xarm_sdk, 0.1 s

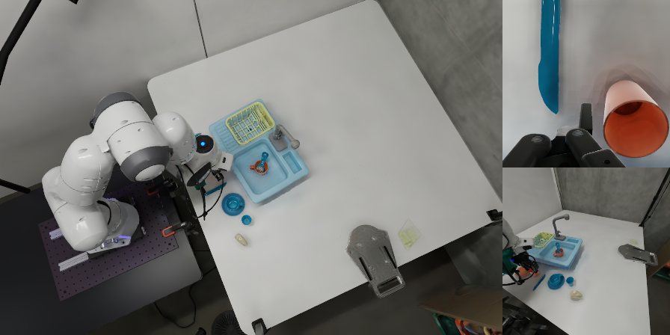R 400 67 52, 1 0 -100, -12 99 0, 59. Camera 380 -343 1449, 11 25 -96, 91 -42 0
arm.set_servo_cartesian([400.3, 67.2, 52.1, 179.9, 0.4, -173.1])
arm.set_gripper_position(569)

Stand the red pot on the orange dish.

arm.set_servo_cartesian([403.0, 65.2, 118.9, 179.9, 0.5, -171.5])
arm.set_gripper_position(568)
